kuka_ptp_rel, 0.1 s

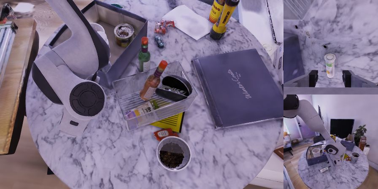R joints 3 34 -27 -126 32 124 17, 405 -162 88, -33 36 -87, -41 -89 -21, 43. Camera 593 -433 670, 3 45 -89, 100 -7 0

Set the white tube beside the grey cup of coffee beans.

PTP_REL {A1 -0.13, A2 0.03, A3 0.09, A4 0.10, A5 0.00, A6 -0.20, A7 -0.01}
GRIP(44.8)
